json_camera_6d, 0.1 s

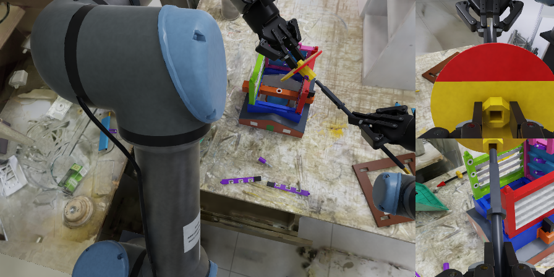R 348 -47 641, -57 -29 77, 73 -60 32, 10. L 217 -191 670, 63 78 7, -73 61 -31, 24. Camera 885, -13 -40 -91
{"right": {"position": [0.348, -0.047, 0.641], "rotation": [-0.370, -0.744, -0.557, 0.733, -0.602, 0.317], "gripper": 0.010}, "left": {"position": [0.217, -0.191, 0.670], "rotation": [0.286, -0.147, -0.947, -0.726, 0.612, -0.314], "gripper": 0.024}}

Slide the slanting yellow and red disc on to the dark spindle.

{"right": {"position": [0.348, -0.047, 0.641], "rotation": [-0.369, -0.744, -0.556, 0.733, -0.601, 0.317], "gripper": 0.000}, "left": {"position": [0.219, -0.189, 0.668], "rotation": [0.302, -0.125, -0.945, -0.724, 0.615, -0.313], "gripper": 0.000}}
